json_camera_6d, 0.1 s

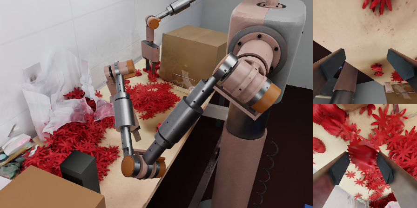R -34 -199 1598, 0 85 53, 55 44 -71, 49. L -93 114 1095, 23 76 61, -49 -46 74, 78. Camera 775, 0 -85 -53
{"right": {"position": [-0.034, -0.199, 1.598], "rotation": [0.838, -0.287, 0.464, 0.545, 0.444, -0.711], "gripper": 0.049}, "left": {"position": [-0.093, 0.114, 1.095], "rotation": [-0.843, 0.470, -0.262, -0.486, -0.458, 0.744], "gripper": 0.078}}

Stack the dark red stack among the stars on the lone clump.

{"right": {"position": [-0.035, -0.212, 1.591], "rotation": [0.841, -0.287, 0.458, 0.541, 0.447, -0.713], "gripper": 0.047}, "left": {"position": [-0.093, 0.114, 1.095], "rotation": [-0.843, 0.470, -0.262, -0.487, -0.458, 0.744], "gripper": 0.078}}
